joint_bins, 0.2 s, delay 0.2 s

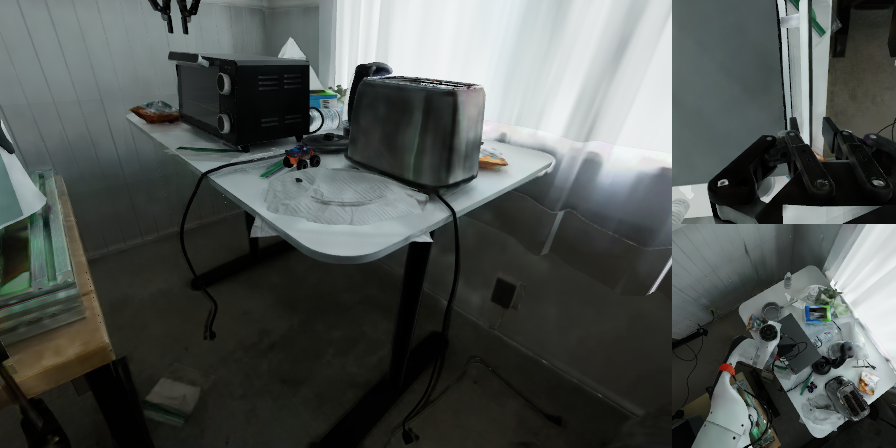R joints 15 -2 23 -122 3 120 -51, 411 337 266, -3 1 -100, -100 0 3, 30. Camera 114 -646 243, 57 67 -48, 77 -63 3

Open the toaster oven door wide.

129 128 127 128 128 127 127 89
